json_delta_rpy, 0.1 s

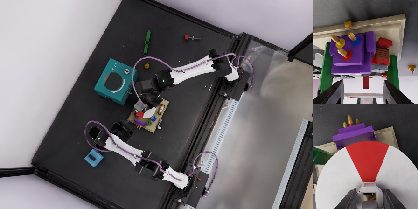R 352 52 116, 13 48 -87, 97 -26 1, 22. L 382 167 94, -20 -68 -70, 96 -28 1, 35. Camera 192 275 1369, 9 -20 -98, -90 -43 0

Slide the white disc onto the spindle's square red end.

{"right": {"position": {"x": -0.7, "y": 0.2, "z": -3.4}, "rotation": {"roll": -0.3, "pitch": 0.5, "yaw": 0.0}, "grip": 0.00}}
